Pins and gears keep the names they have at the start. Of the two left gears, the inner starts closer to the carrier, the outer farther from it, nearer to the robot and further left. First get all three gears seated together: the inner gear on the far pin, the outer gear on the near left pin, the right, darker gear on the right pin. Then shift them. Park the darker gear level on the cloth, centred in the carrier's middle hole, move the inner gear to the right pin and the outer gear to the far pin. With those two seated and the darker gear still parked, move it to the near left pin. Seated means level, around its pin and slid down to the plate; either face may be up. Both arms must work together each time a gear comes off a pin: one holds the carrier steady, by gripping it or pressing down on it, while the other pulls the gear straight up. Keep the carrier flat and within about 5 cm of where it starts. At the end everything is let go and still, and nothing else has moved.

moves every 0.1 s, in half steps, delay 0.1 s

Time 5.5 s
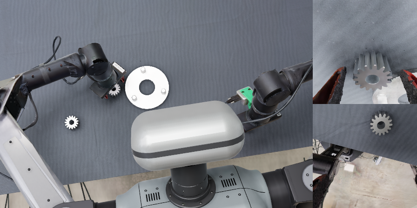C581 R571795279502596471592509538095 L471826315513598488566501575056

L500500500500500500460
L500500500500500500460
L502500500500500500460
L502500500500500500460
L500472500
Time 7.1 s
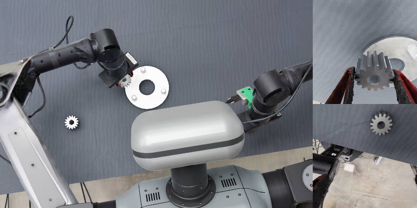C581 R571795279502596471592509538095 L479813319512598486576500565042

hold
hold
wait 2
L517502511500510502490
L555504535500532502490
L598504549502548500490
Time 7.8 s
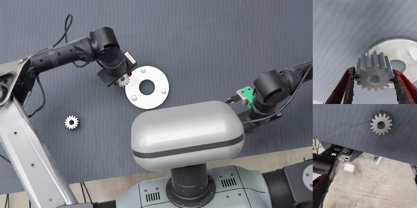C581 R571795279502596471592509538095 L479813320509598485579502561042

L609500539501544496490
L571498513500524498490
L528498500500506500490
hold
hold
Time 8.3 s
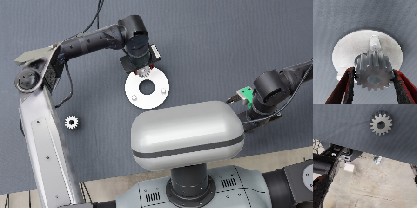C581 R571795279502596471592509538095 L494813326507598483591500541042

hold
L497502506
L497504508
L495504509
L495504507
L497504506
L497504506
